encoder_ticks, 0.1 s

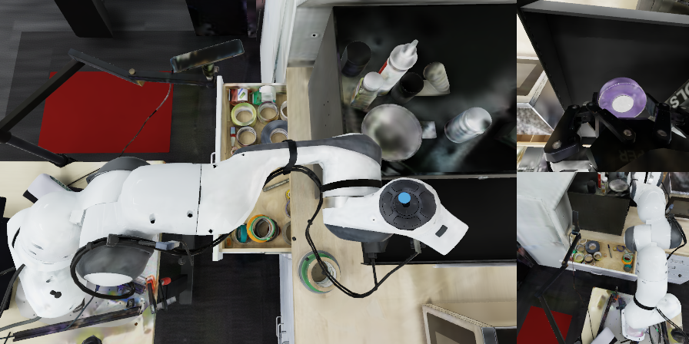R joints 27 39 -31 -67 23 130 -8, 846 94 378, 47 3 -88, -7 100 0, 73. Camera 481 37 1091, 0 22 -97, 100 -1 0
2355,2497,1693,1288,2308,3533,1958,73

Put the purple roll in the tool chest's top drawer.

2350,2507,1700,1287,2314,3547,1956,33
